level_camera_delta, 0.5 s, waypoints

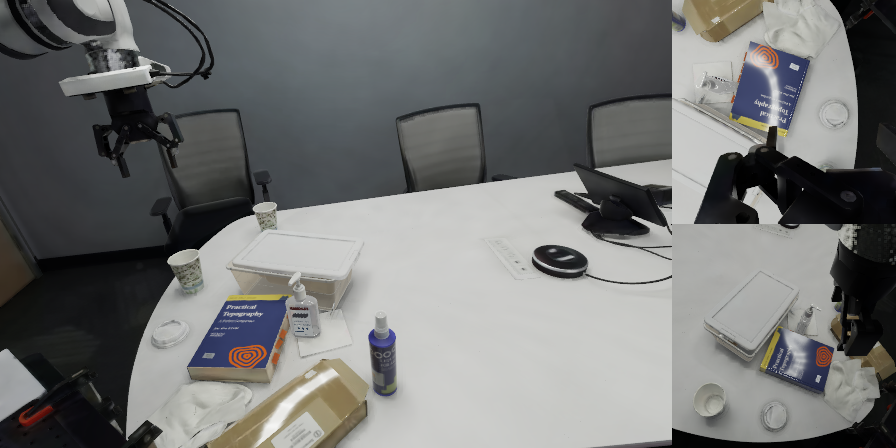R -385 193 666, 8 98 -20, -98 4 -20, 88. Camera 634, -5 46 89, 99 10 0

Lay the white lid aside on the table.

R583651595511420514500
